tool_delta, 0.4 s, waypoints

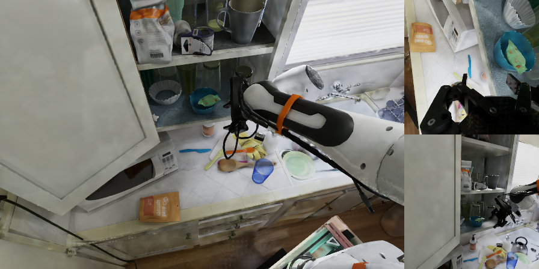R 85 621 508, -54 79 29, 1 -33 94, 79. Camera 1046, 0 82 57, 100 0 0

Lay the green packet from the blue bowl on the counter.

R530588541484521560499
